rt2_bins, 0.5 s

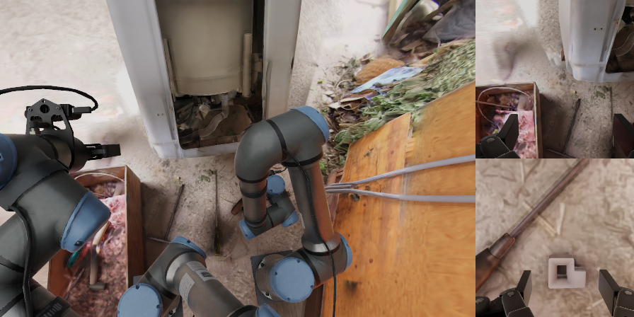R 343 -266 75, 11 -5 -99, -1 -100 5, 65. L 374 258 672, 47 -4 -88, -4 -100 2, 88. Camera 74 -4 1242, 38 -13 -92, -16 -98 8

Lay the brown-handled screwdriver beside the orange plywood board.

0 127 132 130 130 129 122 64 128 128 128 128 128 128 0
